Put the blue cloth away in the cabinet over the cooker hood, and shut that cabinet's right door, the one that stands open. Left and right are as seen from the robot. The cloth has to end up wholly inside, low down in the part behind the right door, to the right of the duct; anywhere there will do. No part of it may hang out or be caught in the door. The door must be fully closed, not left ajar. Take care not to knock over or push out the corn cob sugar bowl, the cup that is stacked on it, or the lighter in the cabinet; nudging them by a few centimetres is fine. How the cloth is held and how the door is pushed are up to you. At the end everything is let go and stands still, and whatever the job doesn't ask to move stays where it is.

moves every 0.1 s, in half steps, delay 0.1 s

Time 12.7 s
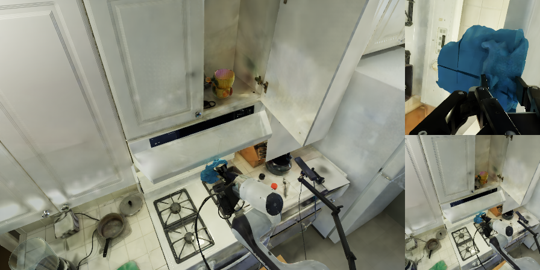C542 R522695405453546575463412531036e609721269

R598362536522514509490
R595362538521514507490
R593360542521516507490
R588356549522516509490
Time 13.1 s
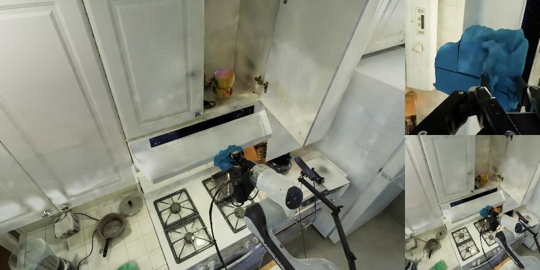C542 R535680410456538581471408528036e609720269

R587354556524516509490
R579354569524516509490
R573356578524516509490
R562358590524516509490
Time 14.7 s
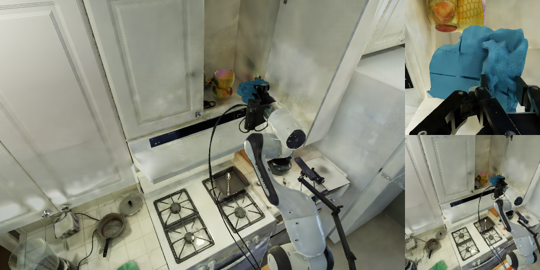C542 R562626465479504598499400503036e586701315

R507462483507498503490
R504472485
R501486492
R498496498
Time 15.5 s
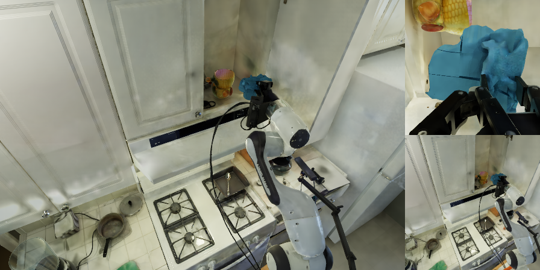C542 R563621463478500598500400500036e586701315

hold
hold
hold
hold
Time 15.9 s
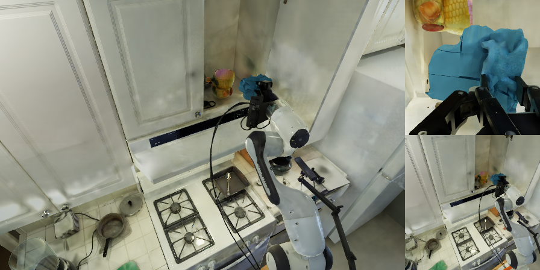C542 R563621463478500598500400500036e585701315

hold
hold
R503508520500502500490
R504516542
R508524568502506500490
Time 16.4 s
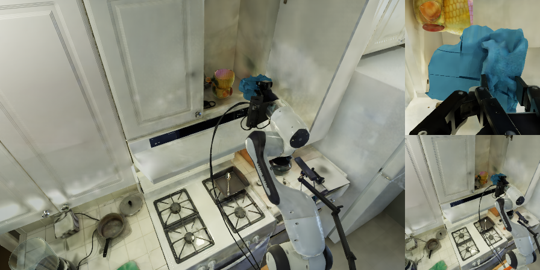C542 R563621463478501598500400501036e585701316

R512526589504508501490
R509518586506508501490
R508514590508508501490
R508512592508506501490
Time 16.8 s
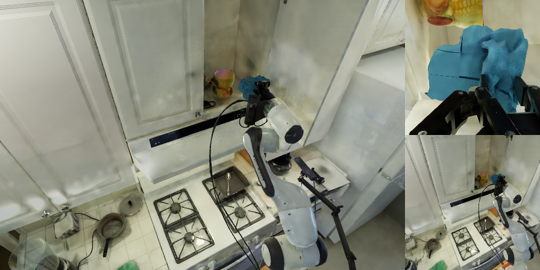C542 R564627474481502598501400502036e583701323

R508506580508506501490
R504506582508506499490
R501506585510506499490
R497506587510504499490
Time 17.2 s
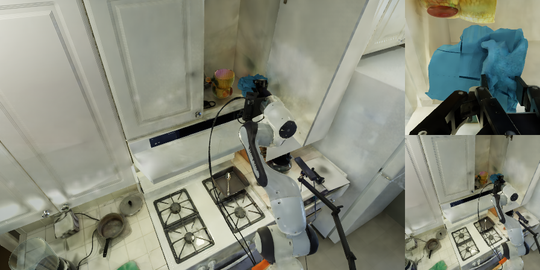C542 R565631486482502598501400502036e579703332

R496508592510504500490
R491508590510504500490
R487506587512504500490
R489498562512504498490
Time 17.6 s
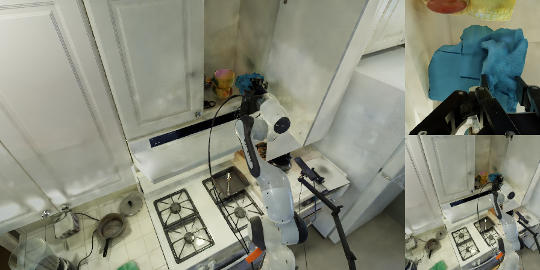C542 R564636498482501598502400501036e574706344

R486496555510504499490
R485494549510502499490
R487496545508502501490
R493496533506502501490
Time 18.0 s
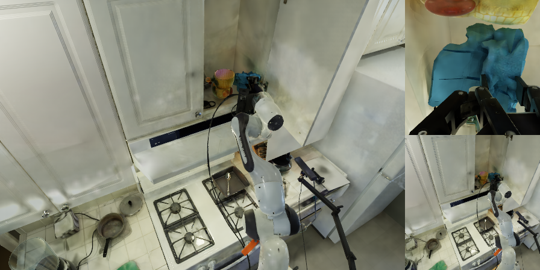C542 R561638507482498598501400498036e572711353

R493498531506502499490
R494498527
R496500525
R496502525
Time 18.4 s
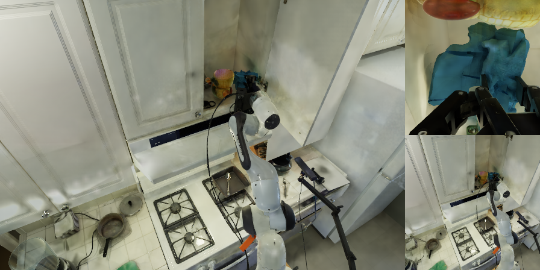C542 R560638511482497598500400497036e571714359

R495502523
R495502523
R495502523503500504490
R497500519
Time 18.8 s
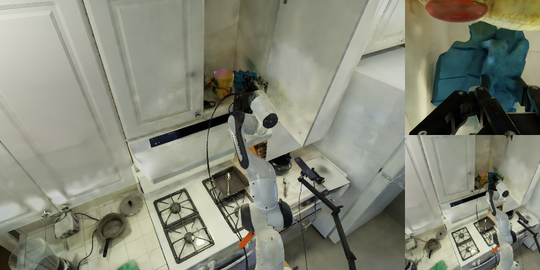C542 R558639514482496598499400496036e570718363

R500498512
R501496506
R502494502
R504494499
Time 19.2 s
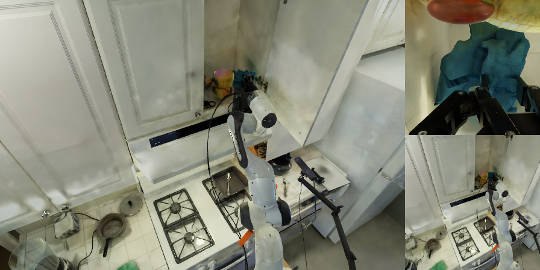C542 R558640516481496598499400495036e571720366

R504494499
R502496500
hold
hold
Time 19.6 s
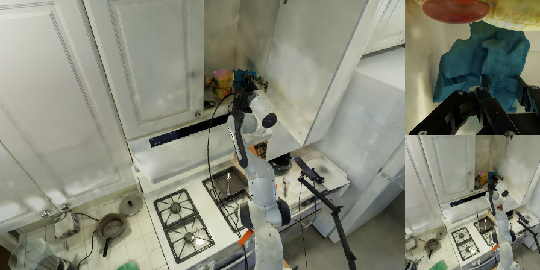C542 R558639515481495598501400495036e571720367

hold
hold
hold
R502500500500502500532
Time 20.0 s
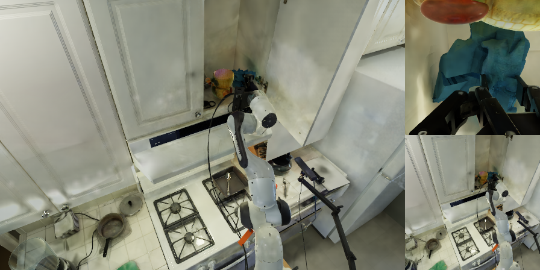C542 R558639515482495598502400495036e571721367

R502500500500502500532
R502500500500502500532
R500500500500500500523
R500500500500500500515
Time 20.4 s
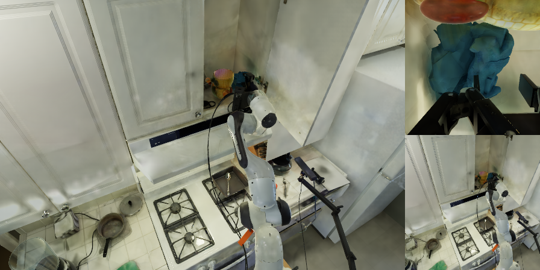C542 R558639515482495598502400495057e571721367

R500500500500500500506
hold
hold
hold
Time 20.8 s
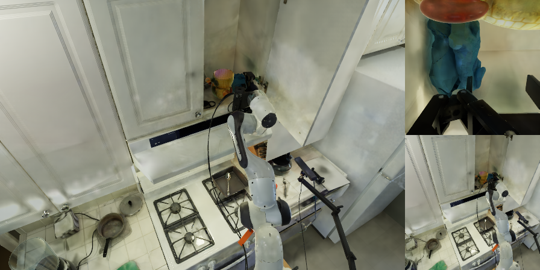C542 R558639515482495598502400495067e571721367

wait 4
R503498481
R509496464498496498500
R516494433496494499500
R522494404491490497500
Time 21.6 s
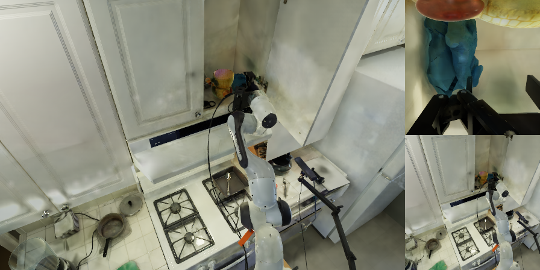C542 R559638514483494598502400494067e571719365

R520492380490486498500
R514496364487482496500
R503506376487482496500
R496518393487482496500
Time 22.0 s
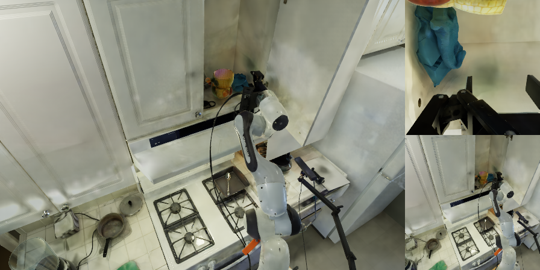C542 R565631501481494598502400495067e574710351

R487532427489486496500
R483538456491488495500
R482540476491492495500
R482536487493492495500
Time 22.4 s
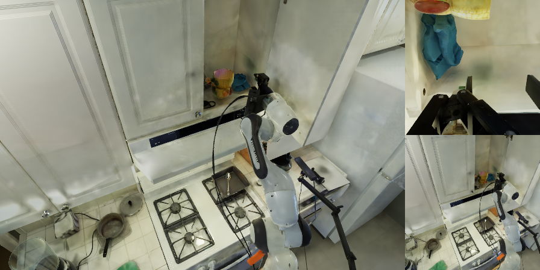C542 R566630491476497597503400498068e577704339

R484530488495494495500
R486524486495494495500
R488520486497494496500
R495518491
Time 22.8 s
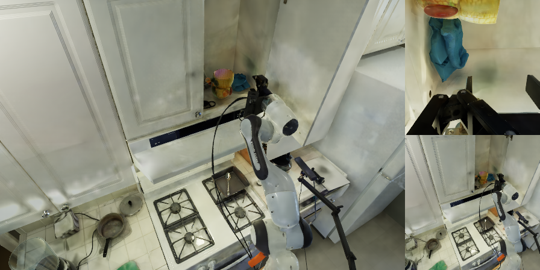C542 R565632491475499597501400499068e577704337

R497516496
R500510502
R501504504
R499500504
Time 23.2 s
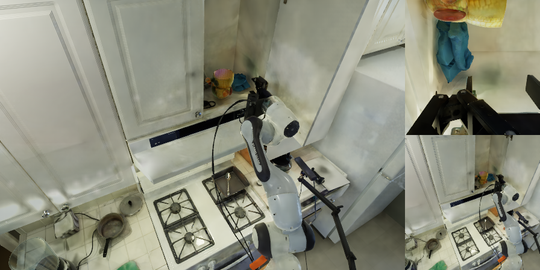C542 R564634489473500596500400500068e578703335

R499496504
R501496504
R501494504
R501494504
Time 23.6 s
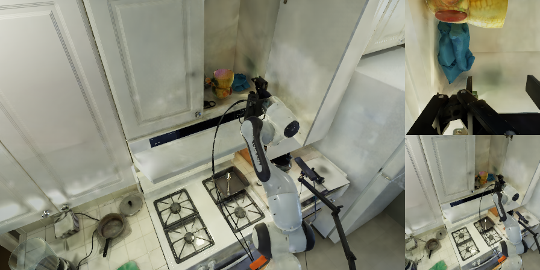C542 R564635489473500596500400500068e578703335

R501494504
R501494504
R501494504
R501494504
R513494478500502500495
R523494452500502500495
R541496411500500500488
R556502374498500500492
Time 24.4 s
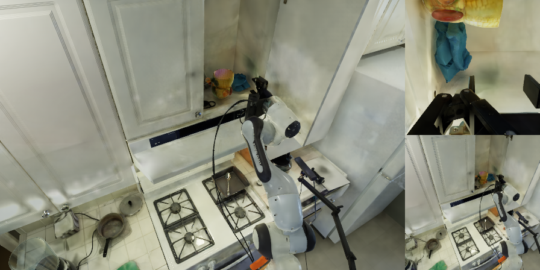C542 R565633487473499596501400499061e579703332

R564510349496498499486
R562518333496496499492
R557528330495494497486
R555538330493494495493
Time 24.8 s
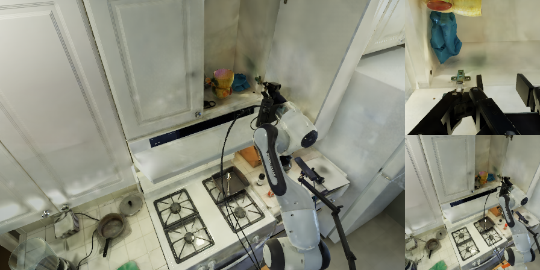C542 R575628469473496596502400497045e585701316

R554542334491494495487
R552542336491496495492
R552540338493496495484
R551540341493496495489
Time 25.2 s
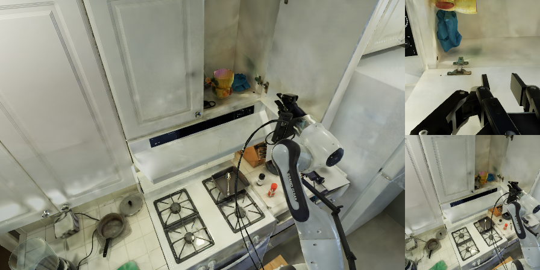C542 R585627446471497596502400497032e592703296

R551538343493498495484
R554536346493498495492
R556536350495498497484
R559534354495498497492
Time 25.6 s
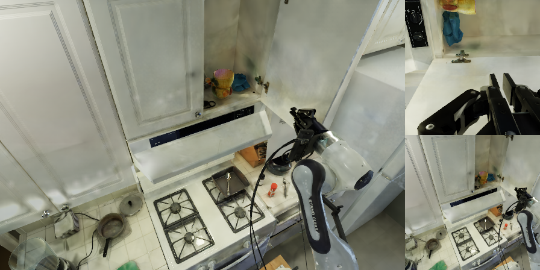C542 R594627424469497595502400498014e596710280

R581534379495498497488
R601534404493496497495
R619534456493494497500
R627528497493492497500
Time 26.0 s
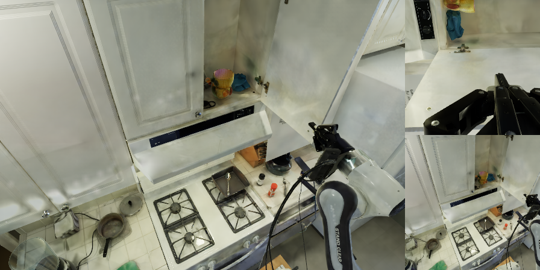C542 R606628405468497595502400498000e599717269

R612518546495490497500
R599508576497488496500
R552500605497488496500
R515496623495490497500
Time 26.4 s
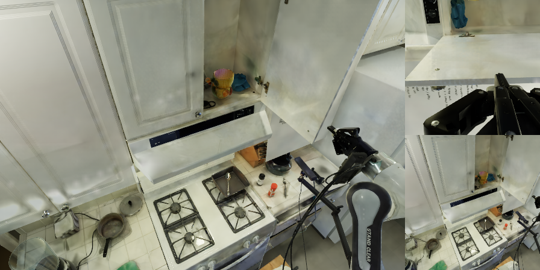C542 R624632408463498593502400498000e608718273

R472492609495494497500
R449490591
R443488551
R424496544
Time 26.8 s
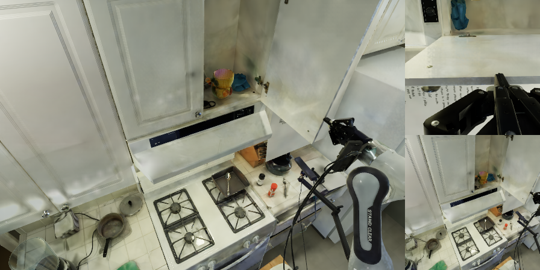C542 R624631418459498591501400499000e612715282

R500500500500500500500
R500500500
R503504508
R501504510
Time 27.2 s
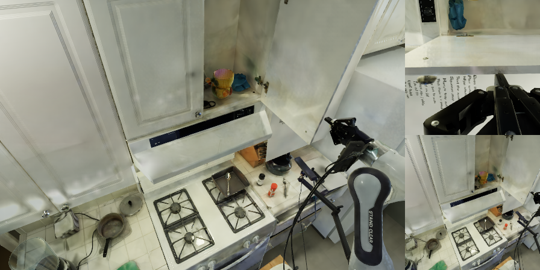C542 R624630417459498591501400498001e612715281

R503506510
R503506510
R503506510
R503506510
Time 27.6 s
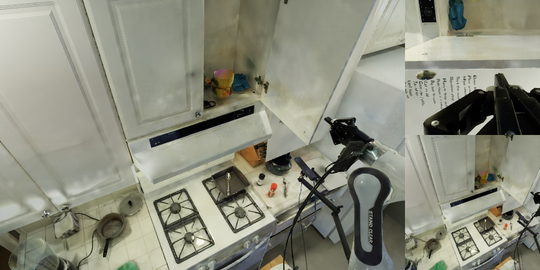C542 R624630417459498591501400498001e612715281

R503506510
R503504508
R501502506
hold
hold
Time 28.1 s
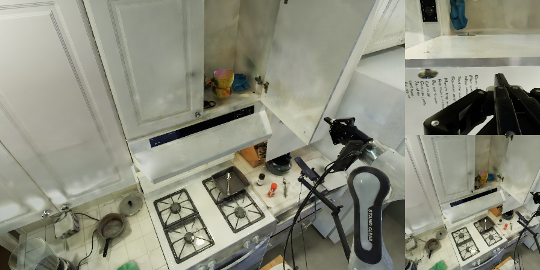C542 R624631418459498591501400498001e612714282

hold
hold
hold
hold
